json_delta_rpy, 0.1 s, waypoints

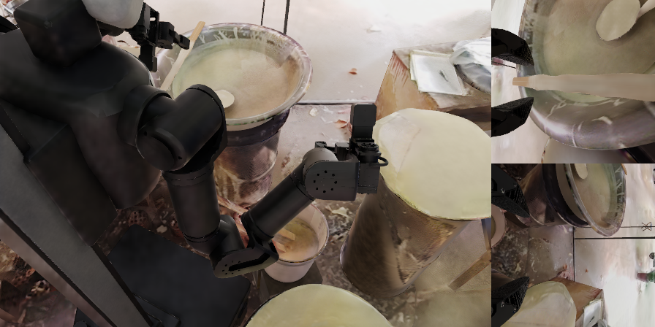R 378 -439 983, 74 32 -59, 41 -91 3, 92. L 547 183 976, 64 4 -77, -23 96 -14, 51. Camera -321 -506 1741, 55 27 -79, 45 -89 0

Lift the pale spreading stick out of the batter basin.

{"left": {"position": {"x": 25.2, "y": 1.5, "z": -43.3}, "rotation": {"roll": -0.3, "pitch": -0.2, "yaw": 0.4}, "grip": 0.54}}
